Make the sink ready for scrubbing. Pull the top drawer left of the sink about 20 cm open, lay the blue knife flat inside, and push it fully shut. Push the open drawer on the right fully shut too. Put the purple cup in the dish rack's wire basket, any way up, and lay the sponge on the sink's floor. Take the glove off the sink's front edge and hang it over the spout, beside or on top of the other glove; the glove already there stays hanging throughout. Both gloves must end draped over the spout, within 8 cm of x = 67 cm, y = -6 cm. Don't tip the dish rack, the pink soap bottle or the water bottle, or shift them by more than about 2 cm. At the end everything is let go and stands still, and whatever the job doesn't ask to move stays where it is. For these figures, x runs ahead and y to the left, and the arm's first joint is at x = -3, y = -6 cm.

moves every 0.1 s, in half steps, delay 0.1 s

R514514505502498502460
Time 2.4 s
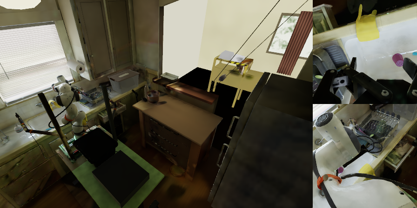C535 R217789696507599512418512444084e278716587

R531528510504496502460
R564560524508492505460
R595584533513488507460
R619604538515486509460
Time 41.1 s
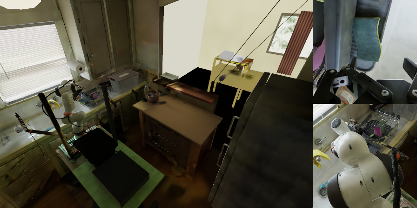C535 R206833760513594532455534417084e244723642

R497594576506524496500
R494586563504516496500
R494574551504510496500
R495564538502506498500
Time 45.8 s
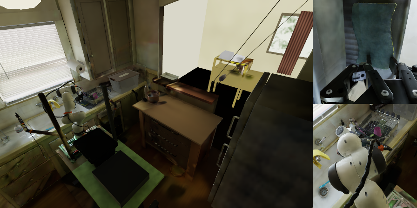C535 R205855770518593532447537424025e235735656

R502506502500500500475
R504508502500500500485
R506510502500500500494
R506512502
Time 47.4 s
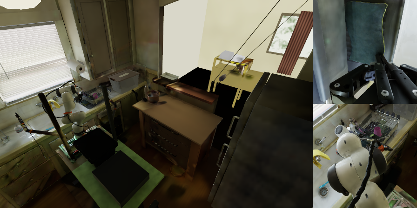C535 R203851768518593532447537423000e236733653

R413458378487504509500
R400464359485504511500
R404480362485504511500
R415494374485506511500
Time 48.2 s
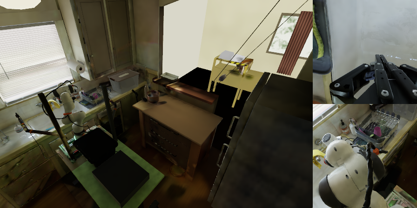C535 R183856739512597520443523421000e233729646

R473642492491504513500
R474662504491504513500
R477662512493504511500
R475652518495502508500
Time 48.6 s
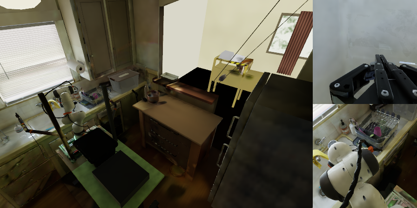C535 R184879735510599514441517421000e228737653

R469636522497500508500
R468624524501500508500
R468598526500500506500
R470578526502500506500
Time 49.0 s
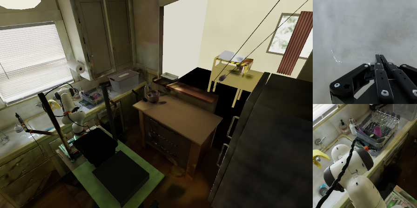C535 R183900734508599512441514421000e223749662

R472542528502502506500
R474516528504502506500
R476500526
R477500522
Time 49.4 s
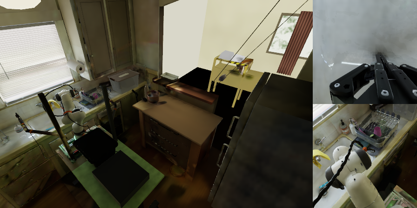C535 R183905735508599512441514421000e221755664

R479500517
R479500517
R483502515
R487502509
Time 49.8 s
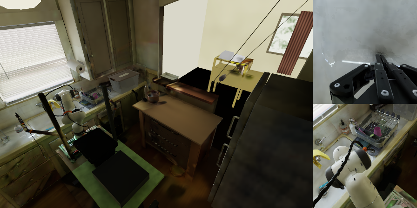C535 R181905737506599513439514422000e221755665

R500500500
hold
hold
hold
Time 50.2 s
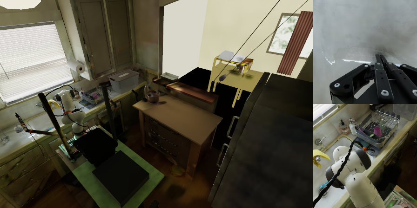C535 R181905738506599513439514422000e221756665

R504478500500500500540
R508456503500498498540
R515406507502498498540
R521358509502496498540
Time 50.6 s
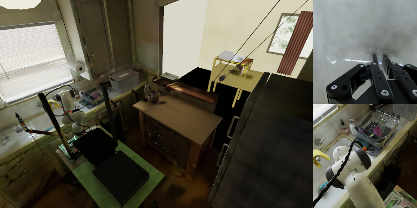C535 R181903739506599514439515422021e222753664

R531316508502494496540
R540292499502494494540
R547284491500494494540
R551286482500492494537
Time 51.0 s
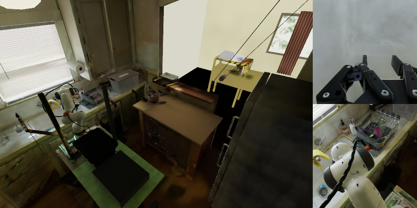C535 R182879746506598519441519421056e227742657

R553296482498492494528
R555306482500492494519
R566328495502492494510
R579348507501492492500
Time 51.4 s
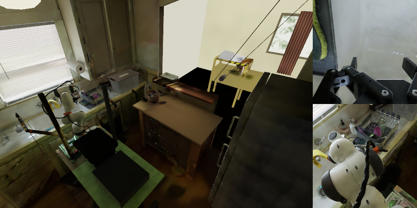C535 R187851749507597522444522420084e235729647

R598374525505490488500
R611392540507488485500
R599418537507490483500
R584436530505492486500
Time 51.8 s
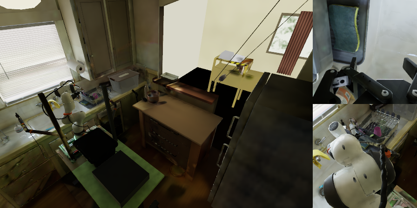C535 R200835756509596527448528419084e241724642

R553458510501494488500
R530470498499494490500
R519478489497496492500
R515480487497496492500
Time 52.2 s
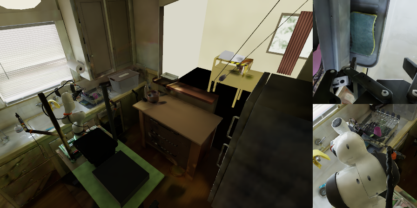C535 R204832759511595529450531419084e243723641

R515480487497498492500
R515480487497498492500
R511480489498498494500
R507484489
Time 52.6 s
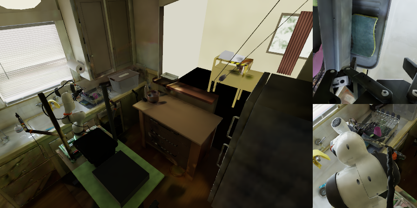C535 R206831759513595529451531418084e243722641

R502492494
R500498496
R500504498
R500506498
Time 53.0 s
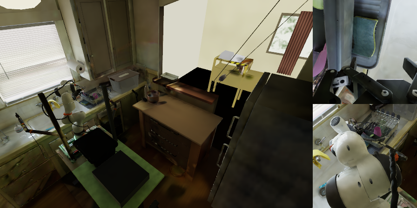C535 R206829758514595528452531418084e244722640

R502506500
R502506500
R502506500
R500504500
hold
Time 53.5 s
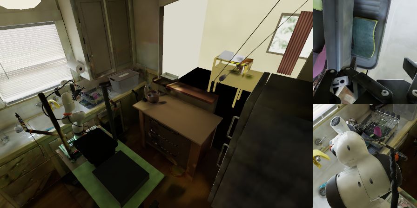C535 R206830758514595528452531418084e244722640

hold
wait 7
R497506510500492496460
R493512519499486490460
R488520535498472478460
